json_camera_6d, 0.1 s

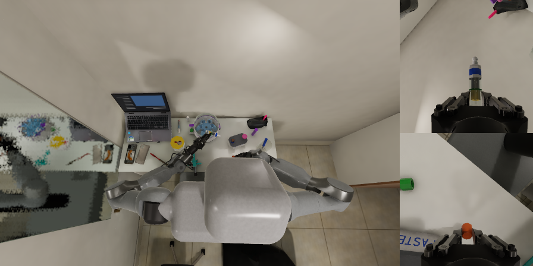R 246 179 1252, -31 9 95, -80 51 -31, 21. L 61 3 1078, 72 -69 5, -32 -27 91, 24. Camera 1296, -2 -36 -93
{"right": {"position": [0.246, 0.179, 1.252], "rotation": [0.512, 0.854, 0.088, -0.802, 0.512, -0.307], "gripper": 0.021}, "left": {"position": [0.061, 0.003, 1.078], "rotation": [0.607, 0.675, 0.419, -0.325, -0.271, 0.906], "gripper": 0.024}}

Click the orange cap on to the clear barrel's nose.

{"right": {"position": [0.238, 0.179, 1.229], "rotation": [0.407, 0.913, 0.028, -0.843, 0.388, -0.372], "gripper": 0.000}, "left": {"position": [0.041, 0.019, 1.086], "rotation": [0.703, 0.646, 0.297, -0.245, -0.173, 0.954], "gripper": 0.000}}
